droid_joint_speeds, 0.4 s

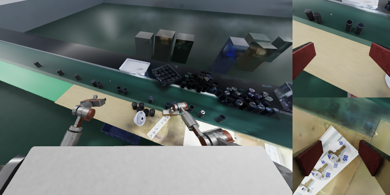R joints 127 -92 -104 -33 5 57 10, 523 -242 19, 21 0 -98, 0 -100 1, 56. L joints -84 -88 105 -114 12 62 -18, 556 421 294, 74 1 -68, 3 -100 2, 84. Torso joints 272. Base. Camera 62 2 1006, 59 0 -81, 0 -100 0

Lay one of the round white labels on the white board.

[0.01, 0.00, 0.00, 0.03, 0.00, -0.02, 0.00, 0.34, 0.00, 0.00, 0.00, 0.00, 0.00, 0.00, 0.00, 0.00, 0.000, 0.000, 0.000, 0.000]
